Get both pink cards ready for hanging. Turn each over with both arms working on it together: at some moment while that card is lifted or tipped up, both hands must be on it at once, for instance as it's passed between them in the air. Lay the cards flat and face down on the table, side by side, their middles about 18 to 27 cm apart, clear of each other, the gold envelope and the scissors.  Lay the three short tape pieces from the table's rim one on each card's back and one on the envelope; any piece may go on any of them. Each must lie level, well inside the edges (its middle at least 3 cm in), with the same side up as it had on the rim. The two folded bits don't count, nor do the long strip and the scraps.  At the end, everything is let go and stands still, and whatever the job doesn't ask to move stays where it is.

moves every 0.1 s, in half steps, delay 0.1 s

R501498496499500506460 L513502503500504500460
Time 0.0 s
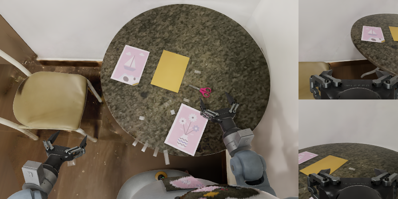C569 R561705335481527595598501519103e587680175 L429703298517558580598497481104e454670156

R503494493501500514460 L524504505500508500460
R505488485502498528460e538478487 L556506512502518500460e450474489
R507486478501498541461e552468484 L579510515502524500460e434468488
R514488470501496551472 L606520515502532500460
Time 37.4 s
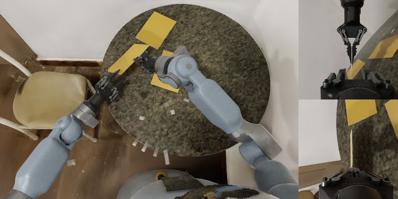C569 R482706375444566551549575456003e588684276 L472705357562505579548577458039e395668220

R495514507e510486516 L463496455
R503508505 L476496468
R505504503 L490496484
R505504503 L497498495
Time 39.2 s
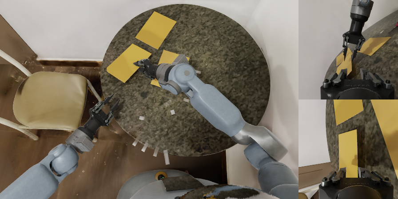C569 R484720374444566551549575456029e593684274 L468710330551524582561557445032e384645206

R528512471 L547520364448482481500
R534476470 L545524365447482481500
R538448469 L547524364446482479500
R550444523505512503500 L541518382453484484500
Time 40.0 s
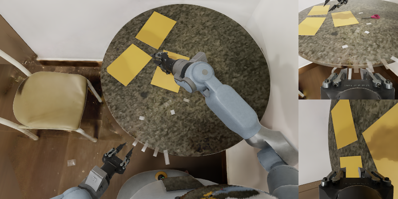C569 R504711383453563562540578452029e601683271 L480719286543563565582502443032e378622208

R573478615505532505500e465500524 L502502491e502504489
R571478613505532505500
R573478613507530505500
R573478615507530505500
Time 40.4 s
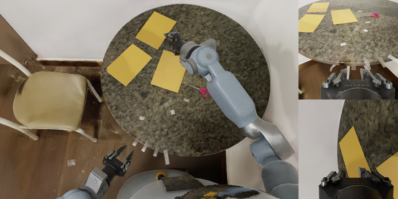C569 R519706406466558574526582448029e595681277 L480719285543564564582501443032e378622208

R575480614507532503500
R564482600505528503500
R557486588505524503500
R540492561503516503500
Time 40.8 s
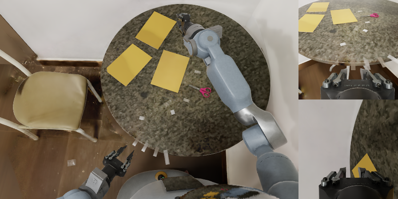C569 R532701428481553583513585449029e588677285 L480719285543564564582501443032e378622207

R525498537500510502500
R510502516
R501500506e505492505
Re507496503
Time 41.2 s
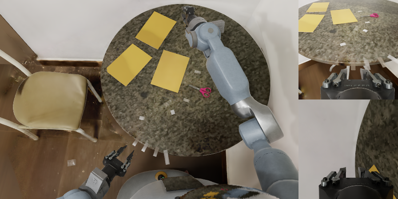C569 R537701435486552584509585449029e585674289 L480719285543564564582501443032e378622207

hold
hold
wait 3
L505508505
L509516512
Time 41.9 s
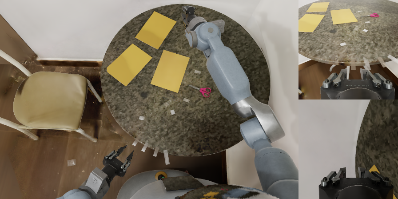C569 R537700435486552584509585449029e586674289 L481720285543564563582501443032e379624206

L512528526
L516534533
L513530530
L509524523
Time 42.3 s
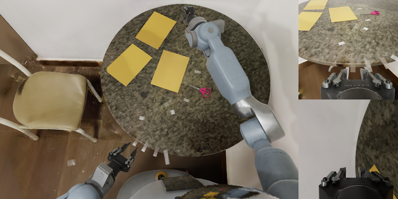C569 R537700435486552584509585449029e586674289 L484725289543564563582501443032e383636197

L503512512
L499504504
hold
hold
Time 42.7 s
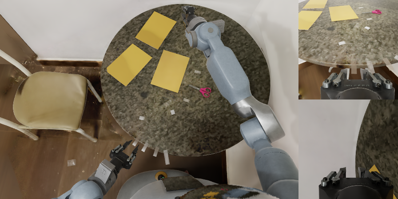C569 R537700435486552584509585449029e586674289 L485728291543564564582501443032e385642195

L500500500500502500475
L500500500500502500475
L498500502500500500483
L498500502500500500495
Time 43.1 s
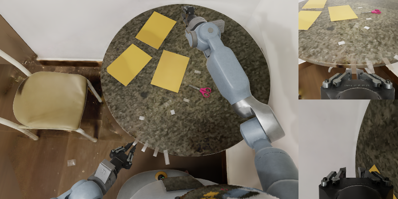C569 R537700435486552584509585449029e586674289 L485728291544564563582501443012e385641195

L498500502500500500495
L498498502500500500495
L500484502
L500470500
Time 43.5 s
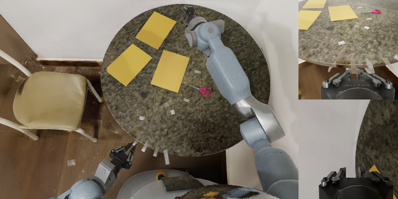C569 R537700435486552584509585449029e586674289 L485727291544564563582500443012e385641196

L505450521
L511438539500498500490
L518452590502494500490
L528476623502492498490
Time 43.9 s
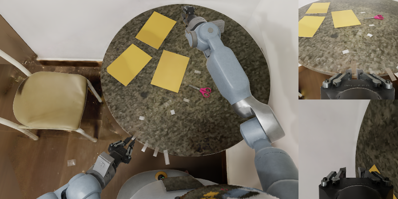C569 R537700435486552584509585449029e586674289 L485719298542565563583501444012e385643199

L526488642503492497490
L522494641502492498490
L521496639500492498490
L524496640502492500490e526550642
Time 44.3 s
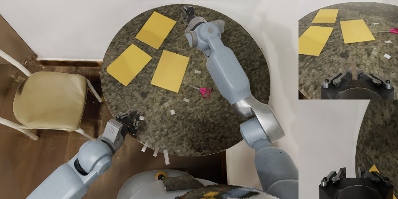C569 R537700435486552584509585449029e586674289 L490717325539564566586500449012e397669209

L520498641502490502490
L519500639500492502490
L521500639500492500490e530500639
L515500640500490502490
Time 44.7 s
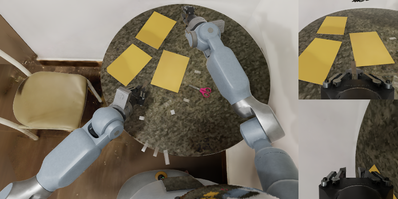C569 R537700435486552584509585449029e586674289 L495716352535564568589500454012e404676237

L517502638500490502490
L519504637498492500490e554490613
L515504638498492500490e556478612
L514500641500490502490
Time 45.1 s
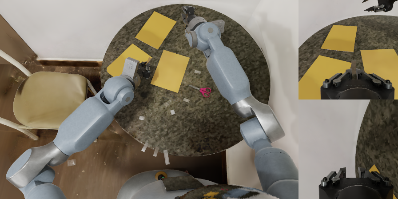C569 R537700435486552584509585449029e586674289 L499715381531564571592500460012e414675260

L519506637498490500490
L519506637498492500490
L513506637498490502490e574446598
L510508633498490502490e579436595
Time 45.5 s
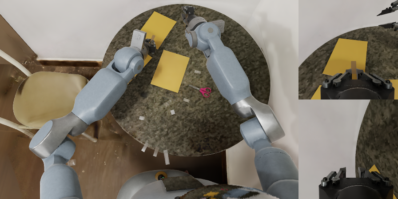C569 R537700435486552584509585449029e586674289 L504714409527563572594500465012e429670280

L502536590498494502490
L492566547498494502490
L488574511
L502548498e508494506
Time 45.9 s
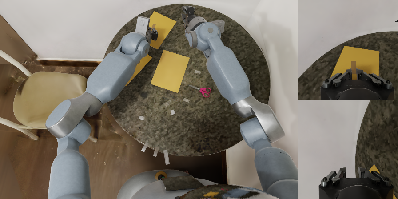C569 R537700435486552584509585449029e586674289 L505720425523563574595501469012e441663291

L501524496e497490505
L498510498
L494500501
hold
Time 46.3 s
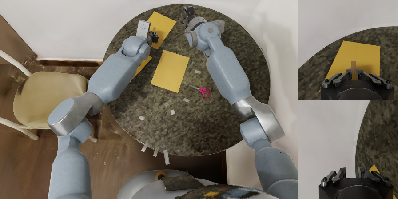C569 R537700435486552584509585449029e586674289 L505725425523564573595501469012e442662292

hold
hold
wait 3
L502500500500500500520
L502500500500500500520
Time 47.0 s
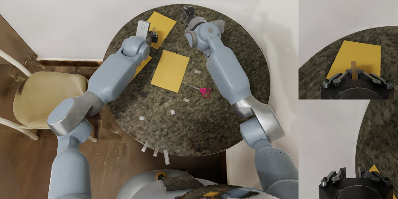C569 R537700435486552584509585449029e586674289 L505725425523564573595501469013e442662292

L502500500500500500517
L502500500500500500505
hold
hold
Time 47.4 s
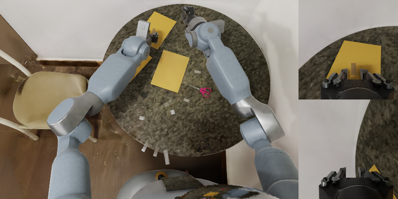C569 R537700435486552584509585449029e586674289 L505725425523564573595501469030e441662292

hold
L502486500
L502474500
L497454476
L490446449502502500500e432492479
L494468403502506498500e407506453
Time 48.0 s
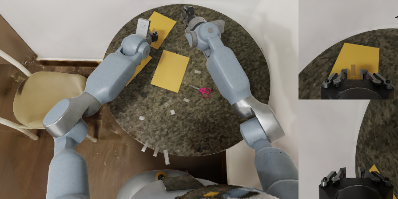C569 R537700435486552584509585449029e586674289 L504719421522564573595501470030e437662290

L498490373500508500500
L502504354500508500500
L504498356502508498500
L501496358502508498500e420500428
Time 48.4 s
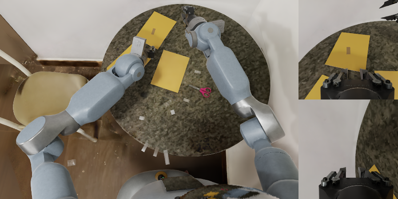C569 R537700435486552584509585449029e586674289 L501718397524564573594502467030e419664278

L499496359500508498500e425488431
L499498359500508498500
L498500357500508498500
L496502355500508500500
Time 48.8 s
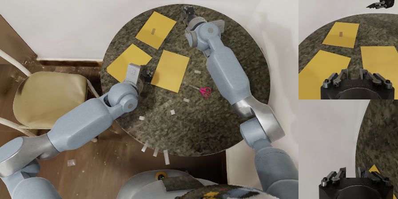C569 R537700435486552584509585449029e586674289 L498718369527564572593501464030e404664262

L496500357500506500500
L496502357500506498500
L496502355500506498500
L492504356498506500500
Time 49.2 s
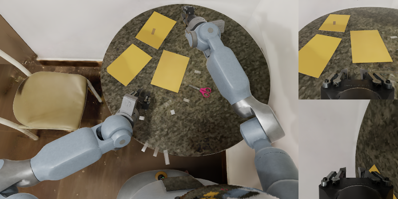C569 R537700435486552584509585449029e586674289 L496718342530564571592501460030e394660247

L496502355498508498500
L492502358500506498500
L489504355498506498500e469458419
L491506354496506499500e474456422
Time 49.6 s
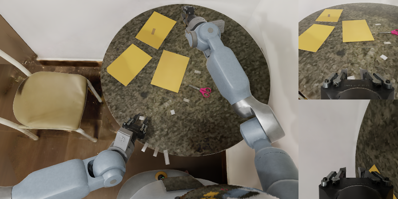C569 R537700435486552584509585449029e586674289 L493718314532563570590502457030e385651233

L492504356498506498500
L493506368
L492508383496504499500
L494504419
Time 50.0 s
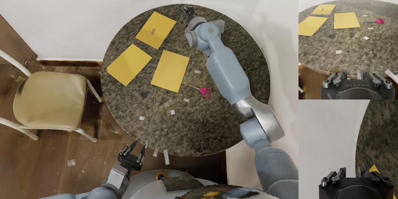C569 R537700435486552584509585449029e586674289 L491719288535563569589501454030e381642221

L494506448
L497502478
L496502491
hold
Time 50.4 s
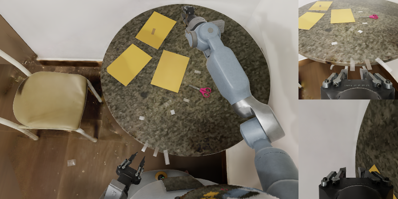C569 R537700435486552584509585449029e586674289 L491719279536564568588500453030e380639218

hold
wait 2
L503508505
L507518513
L512530526
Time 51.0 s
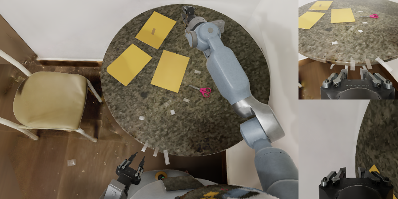C569 R537700435486552584509585449029e586674289 L491720279536564568588500453030e380640218

L512536534
L510532533
L506526525
L504514516
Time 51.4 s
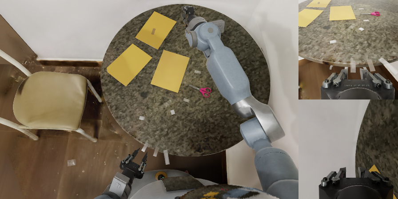C569 R537700435486552584509585449029e586674289 L493726284536564568588500453030e382646220

L502506508
L501502504
L501502504
hold
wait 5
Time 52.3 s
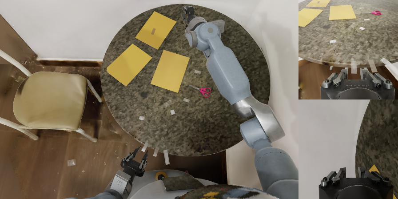C569 R537700435486552584509585449029e586674289 L494728285536564568588500453030e383648220

L500500500500500500476
L500500500500500500476
L500500500500500500483
L500500500500500500495
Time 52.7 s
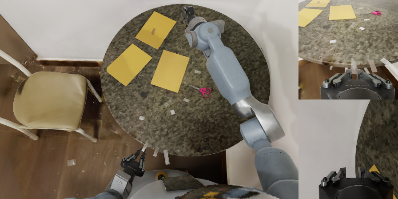C569 R537700435486552584509585449029e586674289 L494728285536564568588500453012e383648220

L500500500500500500495
L500500500500500500495
L500486500
L500472500
L507448521
L513434540
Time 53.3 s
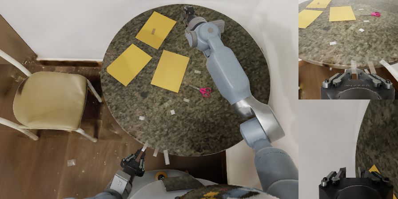C569 R537700435486552584509585449029e586674289 L494725285536565567588500453012e383648221

L528448588
L541474618
L544484638
L539492637e554582557
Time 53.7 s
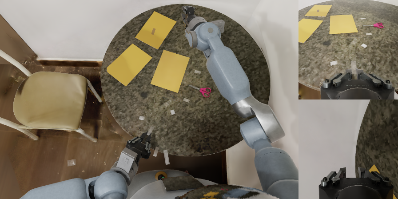C569 R537700435486552584509585449029e586674289 L500717303536565567588499453012e387655228

L537492637e558574565
L537496637
L536494640
L535496638
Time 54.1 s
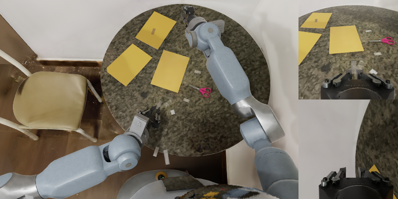C569 R537700435486552584509585449029e586674289 L510716329537564567588500452012e399668243

L533498638
L535498636e555494604
L532500632e553480605
L530500633
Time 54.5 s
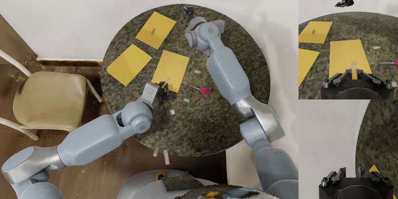C569 R537700435486552584509585449029e586674289 L519715356537564568588499452012e411672261

L518534588
L504562546
L496568511e504486520
L498546500e496480519
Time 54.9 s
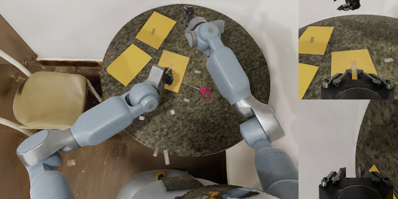C569 R537700435486552584509585449029e586674289 L523721371537563568588500453012e418671271

L493518504
L492508502
L494502501
L496502499
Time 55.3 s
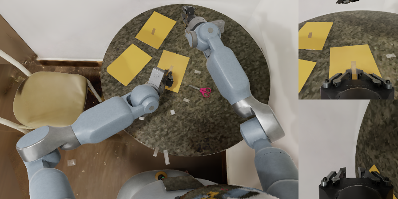C569 R537700435486552584509585449029e586674289 L523725371536564568588500453012e418668274

L496502499
hold
hold
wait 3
L500500500500500500520
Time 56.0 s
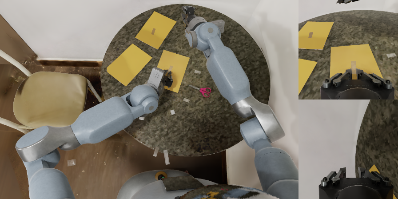C569 R537700435486552584509585449029e586674289 L523725371536564568588500453012e418668273

L500500500500500500520
L500500500500500500516
L500500500500500500505
hold
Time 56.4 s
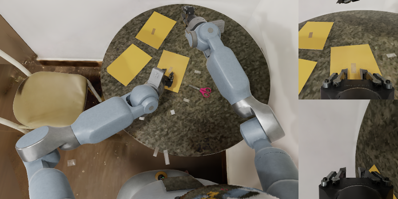C569 R537700435486552584509585449029e586674289 L523725371536564568588500453030e418668273

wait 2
L500486500
L500472500
L494454475495500503500
L490446447489498507500e476466512
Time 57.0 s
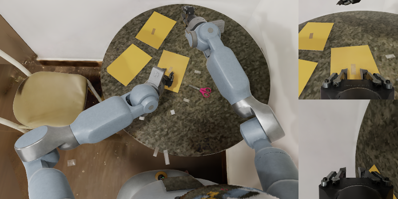C569 R537700435486552584509585449029e586674289 L522722370535565567588500453031e417667274

L489460406481498508500e475468506
L486482376476498512500
L485496360472498513500
L486496359472500511500
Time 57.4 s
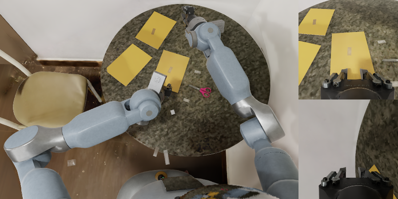C569 R537700435486552584509585449029e586674289 L517718350527578557590500457031e413663274

L483494364472498511500e489480507
L481496365472498513500e491472516
L480492369474498514500
L480496367472498513500
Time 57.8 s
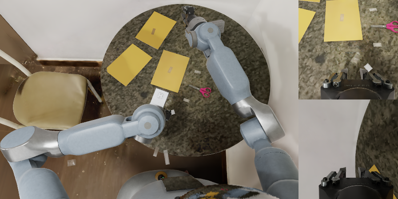C569 R537700435486552584509585449029e586674289 L512719322517591538592500460031e411660275

L484496366472498511500e497418560
L480494369474498512500e503388577
L477494388478500513500
L483498397478500511500
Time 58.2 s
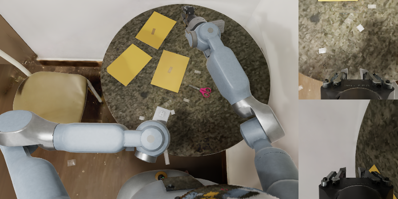C569 R537700435486552584509585449029e586674289 L507719294508598518593499463031e411647284

L490498428485500507500e518452535
L495496458493500504500e514458527
L500498484
L503498495
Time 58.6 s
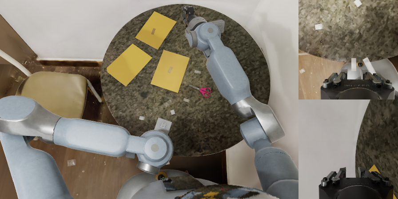C569 R537700435486552584509585449029e586674289 L505719281503600508593500464031e414639290

L504498499
L504500501
hold
L504500501
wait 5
L500508500
L500518502
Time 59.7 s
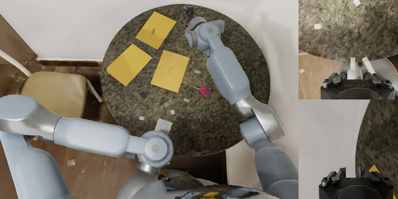C569 R537700435486552584509585449029e586674289 L505719280503600509593500464031e414638290

L500534500e509480512
L498546498e512474518
L493538506
L497528503
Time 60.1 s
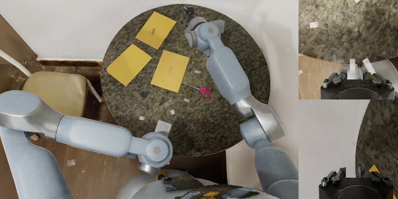C569 R537700435486552584509585449029e586674289 L505726281504600509593500464031e416636292

L500514500e511486512
L499506496e509482510
hold
hold
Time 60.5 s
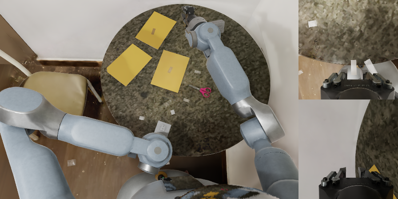C569 R537700435486552584509585449029e586674289 L505728281503600509593500464031e417634293

hold
L500500498500500500476
L500500498500500500476
L500500498500500500483
